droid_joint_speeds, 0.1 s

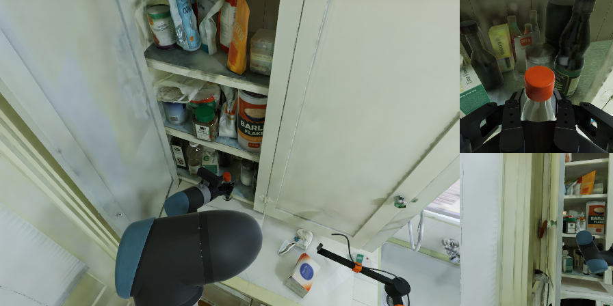R joints -196 -50 111 -201 -129 28, 646 -201 518, 40 -76 -50, -88 -47 1, 35. Camera 119 20 1332, 61 -27 -75, -41 -91 0

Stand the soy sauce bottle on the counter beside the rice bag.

[0.00, 0.01, -0.01, 0.01, 0.00, 0.00, 0.99]
